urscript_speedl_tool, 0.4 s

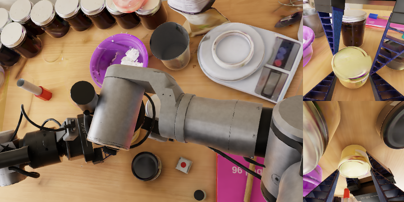R -283 690 153, -30 95 8, -27 0 -96, 69. L -287 723 152, 91 34 24, 25 0 -97, 64. Camera 740, -27 92 28, 96 28 0

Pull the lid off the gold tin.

speedl(in_tool([-0.003, 0.000, -0.013, 0.01, -0.01, 0.00]), a=5) # right
rq_move(186) # right
speedl(in_tool([0.000, 0.000, 0.000, 0.00, 0.00, 0.00]), a=5) # left
rq_move(198) # left
